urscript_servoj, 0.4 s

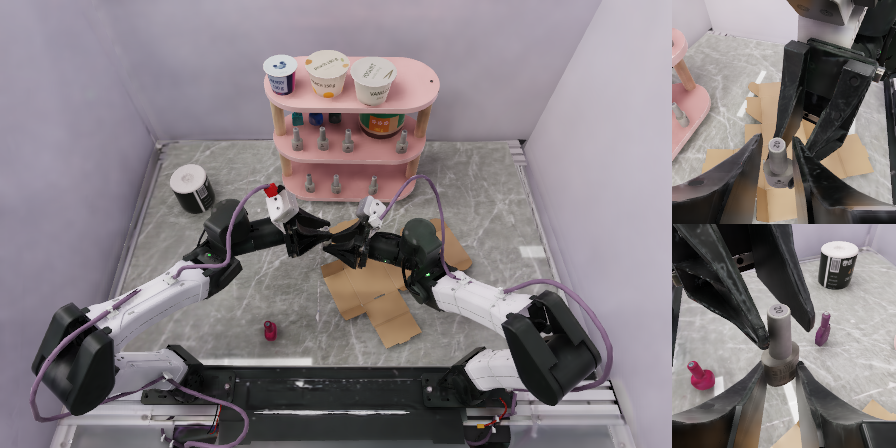R joints 34 76 32 45 -39 2, 250 -4 222, 28 96 2, 96 -28 -2, 25. L joints -36 70 42 28 38 0, 254 5 271, 29 -96 0, -96 -29 1, 26. Camera -187 -25 966, 54 1 -84, 1 -100 0
servoj([0.5897, 1.3190, 0.5540, 0.7894, -0.6800, 0.0396]) # right
rq_move(181) # right
servoj([-0.6263, 1.2259, 0.7365, 0.4841, 0.6623, -0.0022]) # left
rq_move(180) # left

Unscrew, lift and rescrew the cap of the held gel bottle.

rq_move(255) # right
servoj([-0.6256, 1.2303, 0.7391, 0.4599, 0.6649, 0.0021]) # left
rq_move(179) # left
